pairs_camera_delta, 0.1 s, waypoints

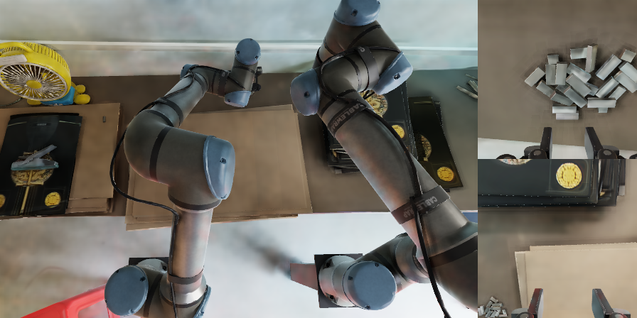R 223 -185 823, 1 34 94, 2 94 -34, 48. L 16 -324 1137, -5 0 100, -99 14 -5, 34. Camera 1002, -1 -34 -94

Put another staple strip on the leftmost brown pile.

R: position x=-1 y=+0 z=+0 rotation rx=-0.1 ry=+0.1 rz=-0.1 grip=+1 | L: position x=+0 y=+0 z=+17 rotation rx=+0.1 ry=-0.1 rz=-0.8 grip=+1
